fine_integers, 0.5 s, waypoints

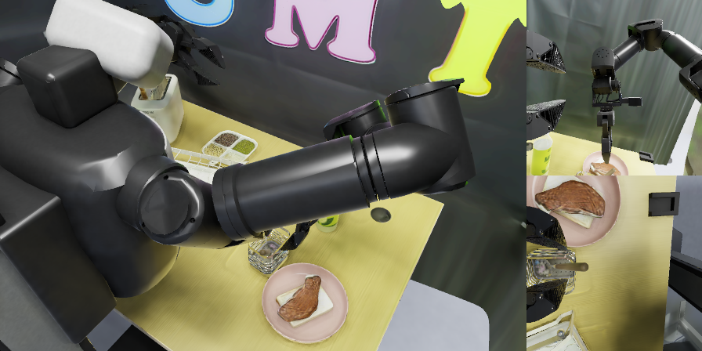R 251 -203 177, -28 32 -91, 10 95 30, 40. L 370 26 477, -14 -96 -24, -24 26 -94, 36. Camera -232 -490 924, 60 40 -69, 55 -84 0
25120,-20326,17748,-838,-28080,-4563,4030,37037,2634,47666,1505,-22820,17589,3558

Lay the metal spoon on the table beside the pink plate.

23419,-18222,13303,-982,-28012,-4496,3994,37046,2642,47637,1498,-22823,17584,3602
